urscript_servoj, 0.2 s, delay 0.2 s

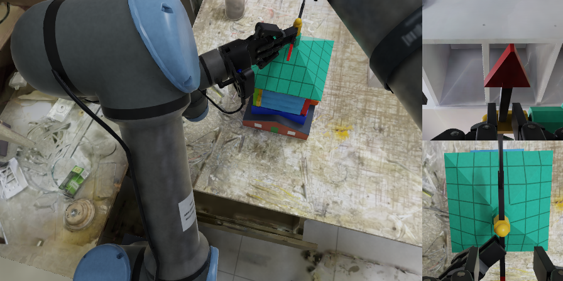R joints -57 -112 -64 -93 90 38, 617 -10 464, 0 1 -100, -10 -100 -1, 46. L joints -78 -130 -119 70 23 -272, 587 3 373, 58 -81 1, 0 -1 -100, 15. Camera 91 7 885, 36 21 -91, 23 -96 -13
servoj([-0.9939, -1.9610, -1.1179, -1.6257, 1.5789, 0.6652]) # right
rq_move(120) # right
servoj([-1.3546, -2.2629, -2.0737, 1.2250, 0.4035, -4.7557]) # left
rq_move(212) # left

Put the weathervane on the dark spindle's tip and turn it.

servoj([-0.9939, -1.9601, -1.1390, -1.6056, 1.5789, 0.6653]) # right
rq_move(121) # right
servoj([-1.3303, -2.2542, -2.0931, 1.2374, 0.3793, -4.7577]) # left
rq_move(192) # left
